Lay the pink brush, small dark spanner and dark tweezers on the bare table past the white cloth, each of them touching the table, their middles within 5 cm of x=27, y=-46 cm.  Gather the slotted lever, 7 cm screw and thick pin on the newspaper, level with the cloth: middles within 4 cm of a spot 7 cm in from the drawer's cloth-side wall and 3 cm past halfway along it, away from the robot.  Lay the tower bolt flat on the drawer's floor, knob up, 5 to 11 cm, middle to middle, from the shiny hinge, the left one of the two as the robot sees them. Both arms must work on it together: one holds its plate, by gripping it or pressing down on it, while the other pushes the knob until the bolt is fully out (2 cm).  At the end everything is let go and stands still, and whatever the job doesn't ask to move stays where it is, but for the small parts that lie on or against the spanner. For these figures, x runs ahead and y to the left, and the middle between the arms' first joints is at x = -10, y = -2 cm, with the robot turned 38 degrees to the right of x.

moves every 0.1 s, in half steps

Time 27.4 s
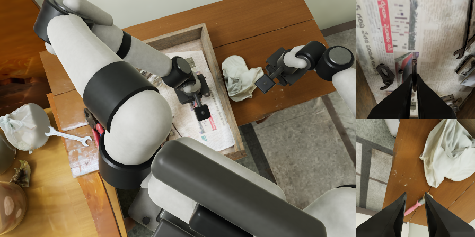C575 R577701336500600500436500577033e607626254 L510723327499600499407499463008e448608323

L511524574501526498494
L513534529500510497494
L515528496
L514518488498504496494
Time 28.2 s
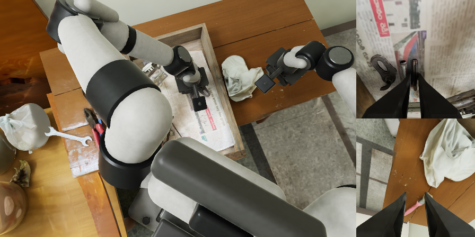C575 R577701336500600500436500577033e607626254 L510729337499600499404498474014e452612325

L510500503
L510500503
L509500501
L504500501
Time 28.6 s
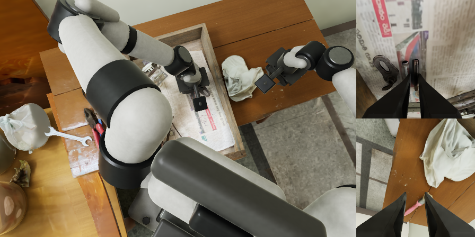C575 R577701336500600500436500577033e607626254 L511729337499600500403499474014e452612325

hold
hold
hold
hold
R447502484499484502511 L497452500494494495500
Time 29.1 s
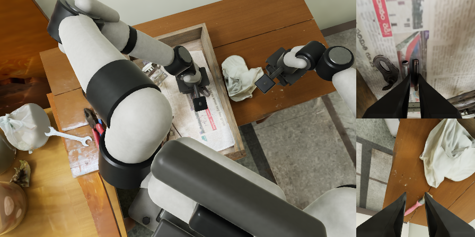C575 R576701335500600500435500576035e607627254 L511728337500600499403500474014e451610325

R397502468498466503511 L494404501489488495500
R364502459495456506506 L462384515487482493500
R363496468495454506500 L430396526488482496500
R366496467496456505500 L398420522486482499500
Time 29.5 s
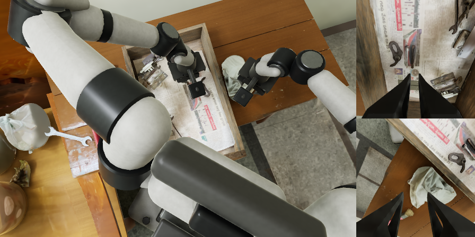C575 R553702328496600496417499556043e604629258 L505708339507599490406503465014e441598317

R364498463498456506500 L386436521486482499500
R362498465498456506500 L386440521487482498500
R365500465498456506500e452508559 L384438525488482499500
R362506462495454506500e443508565 L388436523488482496500
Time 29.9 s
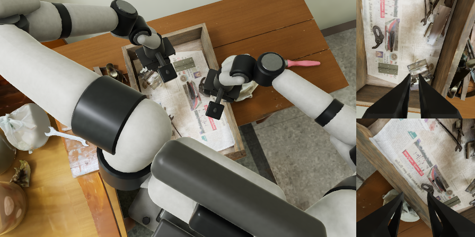C575 R531703321495600493406497533043e598632266 L486698342510598482410502456014e432590306

R366510467495454506500 L389438521488482496500
R365508475499458509500 L429462513493488500500
R362518465497456508500 L473486503
R364530459495454506500e404522559 L502496494
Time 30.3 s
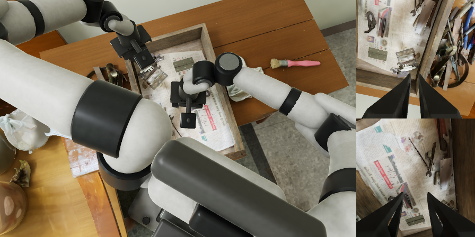C575 R503707313494599487400494500043e582637278 L470691346513597480415501448014e428586299

R367528466498456506500e393514556 L505498494
R397536475500470507500 L502498494
R428550480500482507500 L501498496
R471538486499492504500
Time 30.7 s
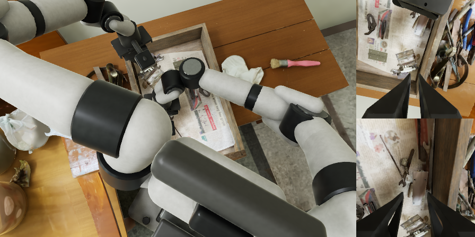C575 R487716309494599485402492482043e567641285 L471691345513597479414500448014e428586299

R489514492
R488494499
R490494500
R493494500
R492494501
R493494500
R494496501
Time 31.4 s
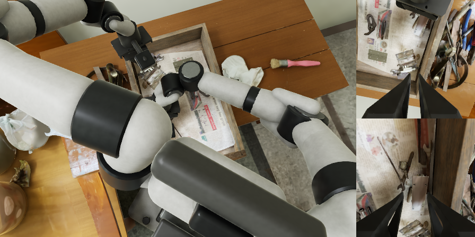C575 R487717308494599484402491482043e566642284 L471691345513597478414500448014e428586299

R496498502
R499498502
hold
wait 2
R494504498501504496500
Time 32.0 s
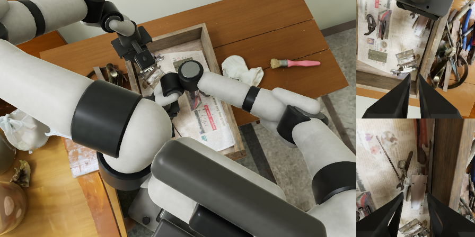C575 R486717308493599485402491481043e566642284 L471691345513597478414500448014e428586299

R488508496501506491500
R489520495500504493500
R497534490
R505540494
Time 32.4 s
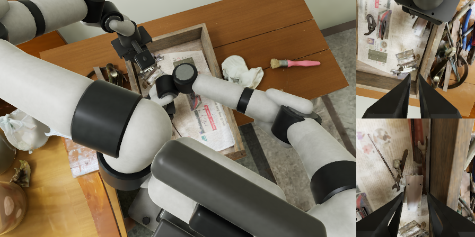C575 R484720308496599486402493483043e564643285 L471691345513597478414500448014e428586299

R501534491
R500524493
R499516494
R501512496
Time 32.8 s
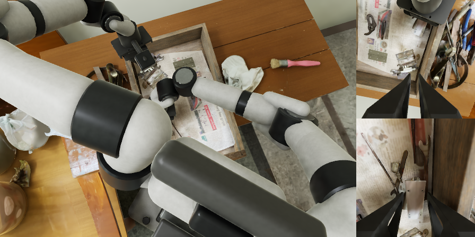C575 R484723308496599486401493484043e563645284 L471691345513597478414500448014e428586299

R501510496
R501506496501500498460
R501506496501500498460
R504506495498500499470
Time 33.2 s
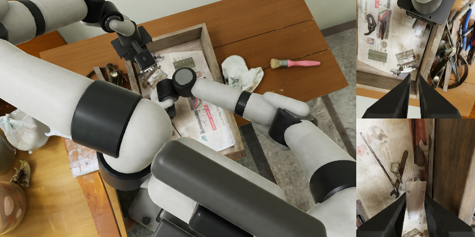C575 R484724308496599486402494484031e563645284 L471691345513597478414500448014e428586299

R504506495498498499470
R501504496498500499470
R501494498
R503484500
R504460505
R502438511
R506456516
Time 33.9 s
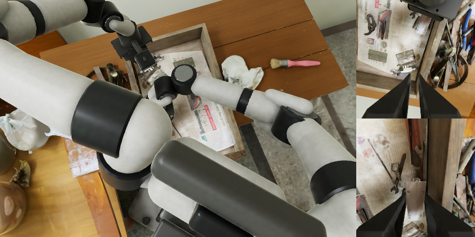C575 R483717307495599485402493483031e564643285 L471691345513597478414500448014e428586299

R508482513e504478508
R508498506e504486505
R505496506
R501496506
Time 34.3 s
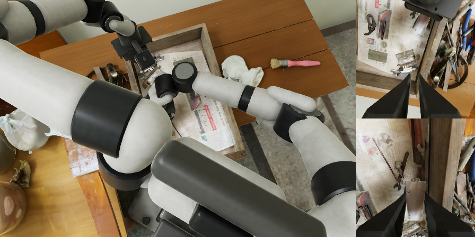C575 R484716308497599485402494483031e564641286 L471691345513597478414500448014e428586299

R501496506
R500496503
hold
hold
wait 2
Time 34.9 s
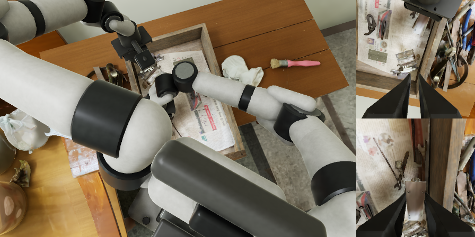C575 R484716308497599485402494483031e566641285 L471691345513597478414500448014e428586299

R504456508500506524490 L534470487498510479540
R508412513499512549490 L566442474496520458540
R534400515500514559490 L582426475497522446528
R555418503496514556490 L576426476496522448508
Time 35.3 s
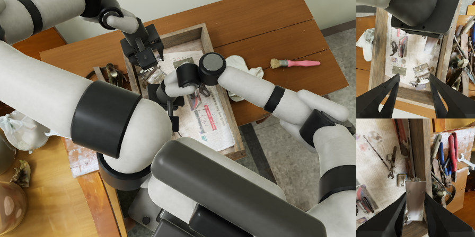C575 R484701311467593487407465490031e578639281 L482681340532591472410519460054e428585298

R571428497495514555490 L578428474496522448500
R574426497496514556490e589520407 L576430473496520448500
R577424492497514559490e577526400 L575432471496522448500
R577430486494514560490 L580432471496524448500
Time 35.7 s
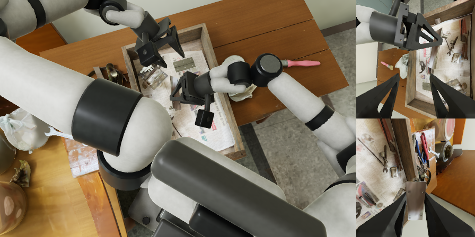C575 R499681312427568492432427500031e597642262 L500663333560570461420555475055e429586301

R578432487495514558490 L578432470495524449500
R575426488497514559490 L578432467493524448500
R574424487496512561490 L578434467493524448500
R573424488494512560490 L582438465493524448500
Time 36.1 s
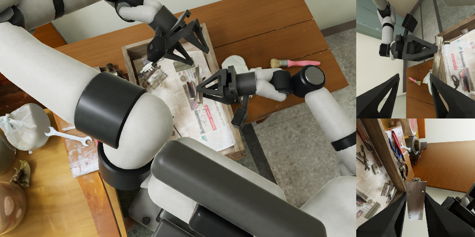C575 R515665313405531500469405506032e604646247 L515649328573544448442580485055e432590308

R573424488494512560490 L575458471494522454500
R571422487496512561490e498536444 L569476476494520461500
R571422490497512562490e493538451 L561494480492518467500
R571422490497512562490 L559500483493516468500
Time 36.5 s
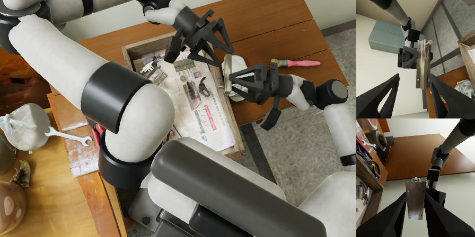C575 R528649313401494509507401509032e605651237 L528644324575525438461592490055e437598316

R540456489498506538490 L554508487494514471500e521588540
R510490490499500512490 L554512490494512474500e521600535
R495502489 L530518489495506486500
R495500489 L508516489494504498500
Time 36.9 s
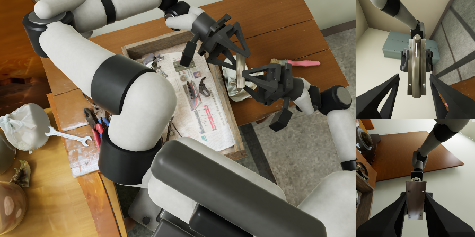C575 R534644313403479513522403510032e605652234 L538644322572509431477597489055e441614323

R494500491 L500506497
R494500491
R496500495
R496502495
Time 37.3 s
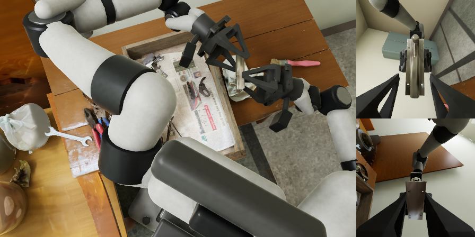C575 R534644312403479512522403509032e605653234 L537645321572510431477597490055e441614323

R498502496
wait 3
L496500502
L495500504
L496500502500500500460
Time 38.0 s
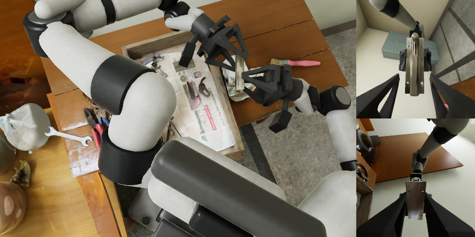C575 R534644312403478512523403509032e604653234 L537645322572510431477597490048e441614323

L497500500500500500460
L498498499500502500460
L500498500500500500469e496510499
L499498502500500500469e496510499
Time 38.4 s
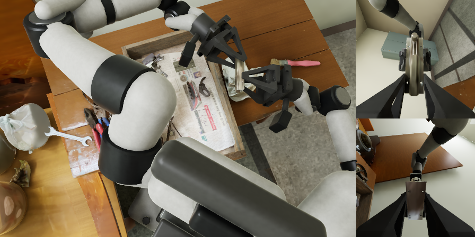C575 R534643312403478512523403509032e604653234 L537645322571510431476597490032e441614323

L499500502500500500469
hold
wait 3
R500500500500500500514
R500500500500500500513
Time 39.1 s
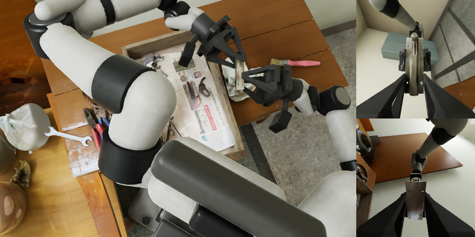C575 R534643311403478512523403509036e604653234 L537645322571510430476597490032e440615323

R502500501500500500512
hold
hold
hold
hold
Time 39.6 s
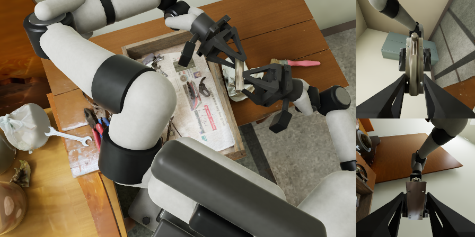C575 R534643311403478511523403509043e605652233 L537645322571510430476597490032e440613323

R519514487504502474479 L455520507502498524490
R540530472510506448479 L411540515504498550490
R517552483515510434489 L404574527507498562490
R477568501512510435500 L431588534510498559490
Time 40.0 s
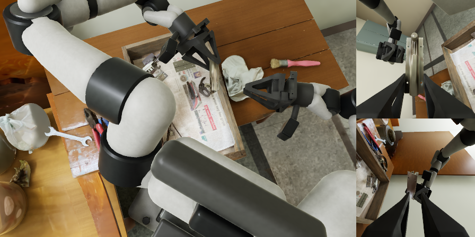C575 R537651308402510515490400502021e609645228 L521657326565536433445583491032e439604320

R445574512512508439500 L450604525508502557490
R441578514512506439500 L456610523508504557490
R441576517514508439500 L460610528509502556490
R439568520516508440500 L458612531508500557490
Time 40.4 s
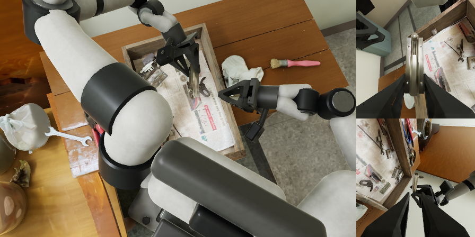C575 R525668310416550522448414496021e608646230 L510680331544561434416553494032e446604323

R437566519515506442500 L456616527507500559490
R439566520515506442500 L456618527507502559490
R438562522518508441500 L460616525505502558490e544544522
R438560522518508441500 L460618521505500558490e542556520
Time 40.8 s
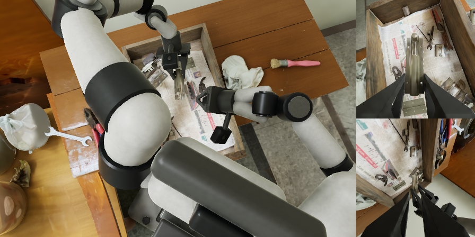C575 R513684313446578532417445492021e601653238 L500704337514577438401513495032e456610327

R435558522516506443500 L471626506502500538490
R437560526515508442500 L486628502500502517490
R445566529515508442500 L495598494498502506490
R446564527516508443500 L506560485
